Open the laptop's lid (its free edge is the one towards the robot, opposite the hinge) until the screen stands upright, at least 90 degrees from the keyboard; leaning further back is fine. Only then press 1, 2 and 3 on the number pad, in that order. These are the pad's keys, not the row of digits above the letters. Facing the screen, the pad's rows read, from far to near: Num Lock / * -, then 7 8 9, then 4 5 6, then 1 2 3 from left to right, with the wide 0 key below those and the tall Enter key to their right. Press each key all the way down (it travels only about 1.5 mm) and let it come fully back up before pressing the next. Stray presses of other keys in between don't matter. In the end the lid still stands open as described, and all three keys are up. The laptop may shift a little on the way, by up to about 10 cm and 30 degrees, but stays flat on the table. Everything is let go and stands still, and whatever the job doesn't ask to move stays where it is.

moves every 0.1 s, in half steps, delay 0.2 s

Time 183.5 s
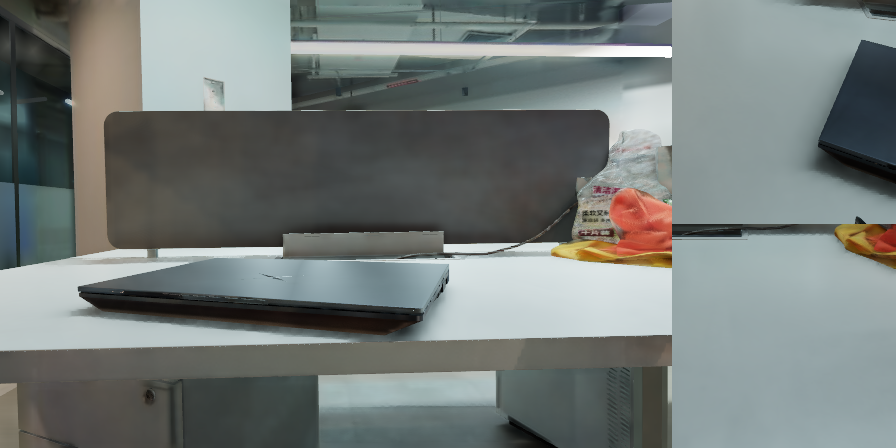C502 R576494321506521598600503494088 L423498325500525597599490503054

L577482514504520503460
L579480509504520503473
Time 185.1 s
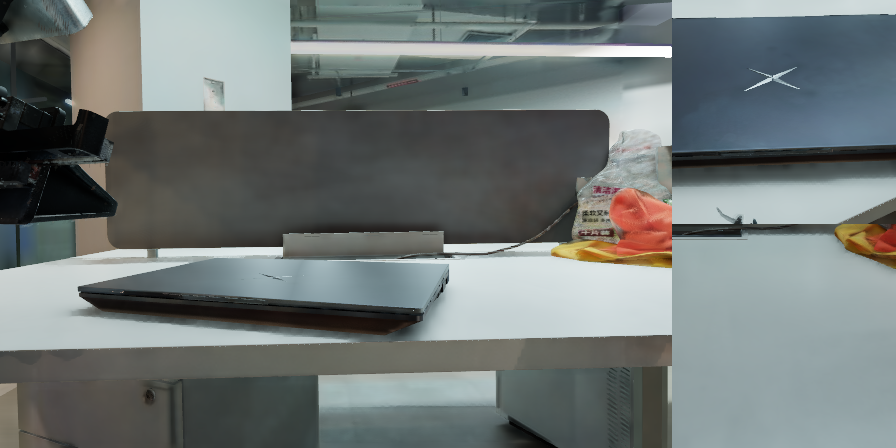C502 R576494321506521598600503494088 L464498321533528590594502465000

hold
hold
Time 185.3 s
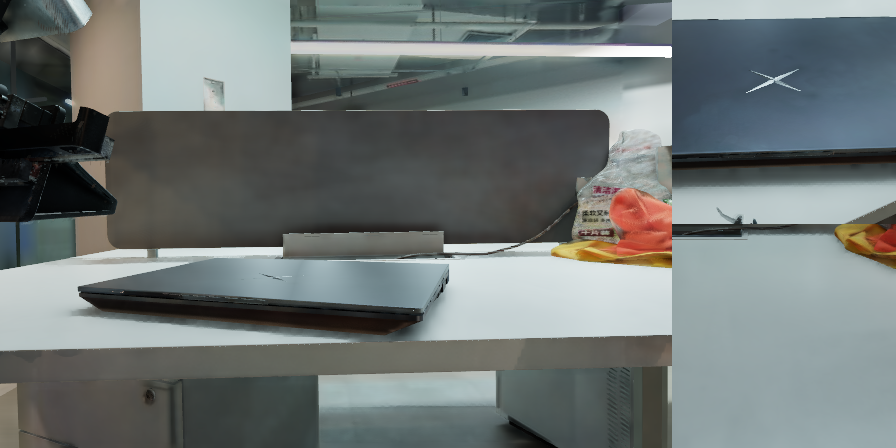C502 R576494321506521598600503494088 L464498321533528590594502466000

hold
L508530516496498500500
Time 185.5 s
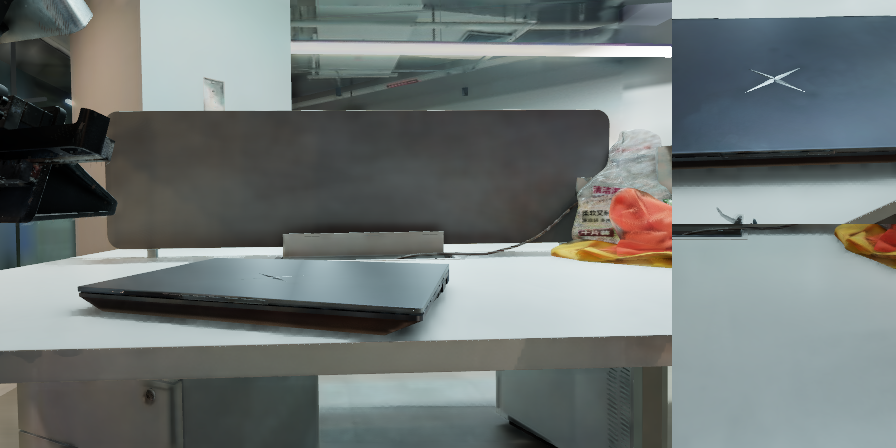C502 R576494321506521598600503494088 L464498321533528590594502466000

L516564530492498502500
L525580544489500501500
L533574551492500497500
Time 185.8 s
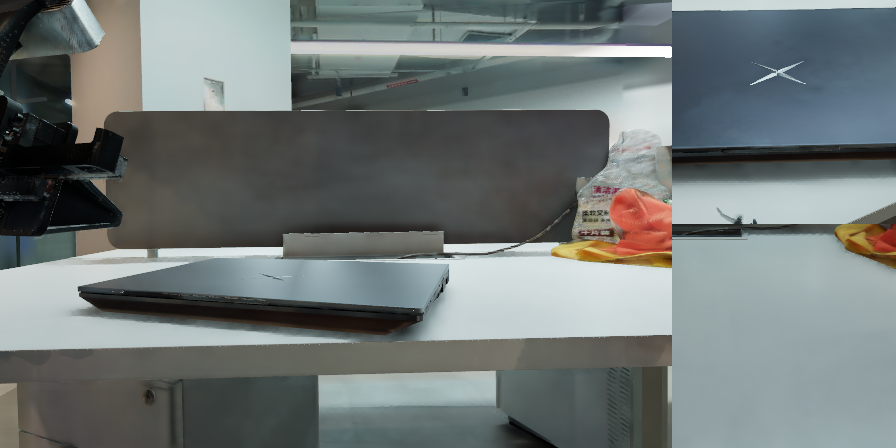C502 R576494321506521598600503494088 L464505324530533590595504468000

L536560558493502494500
L535552561496502495500
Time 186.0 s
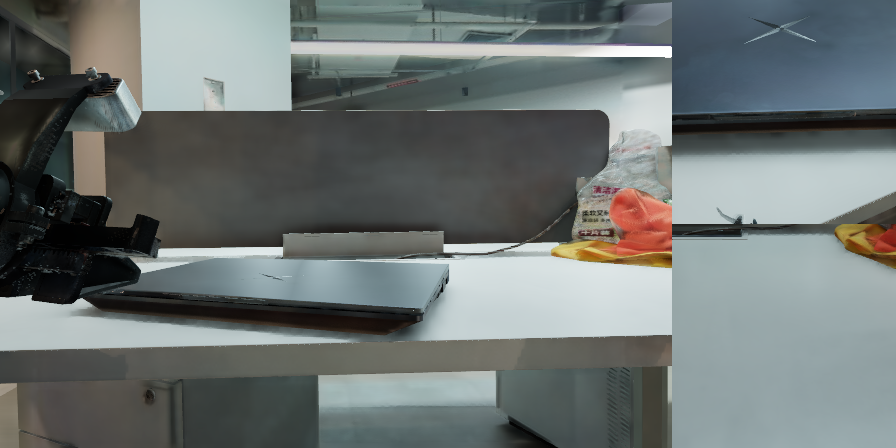C502 R576494321506521598600503494088 L467514329528538588595504468000

L529536557
L525526552497502499500
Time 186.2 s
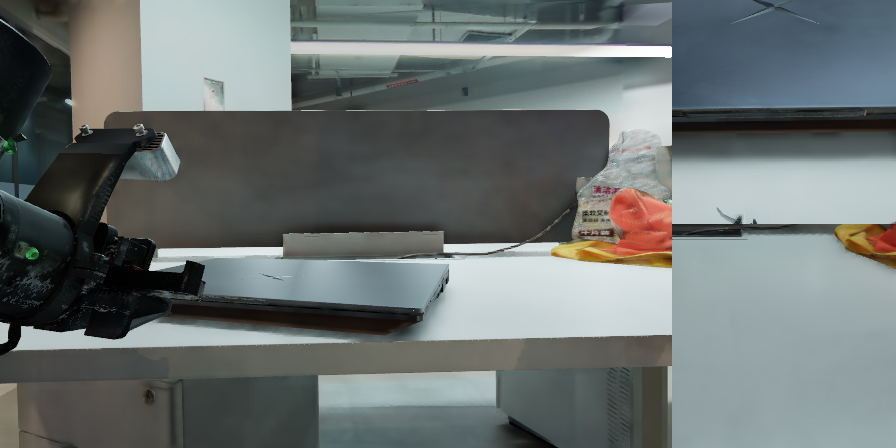C502 R576494321506521598600503494088 L470519335528540587595502469000

L519512544
L514512533
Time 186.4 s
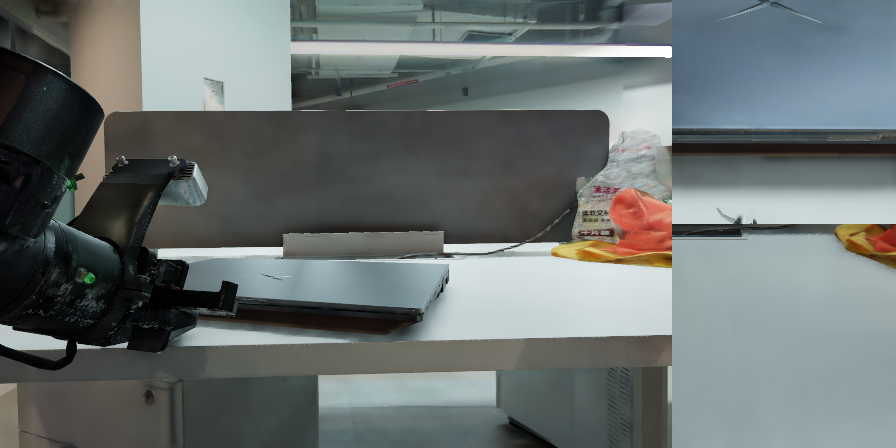C502 R576494321506521598600503494088 L473522341528539588595500469000

L508512521495504504500
L504510514495504504500
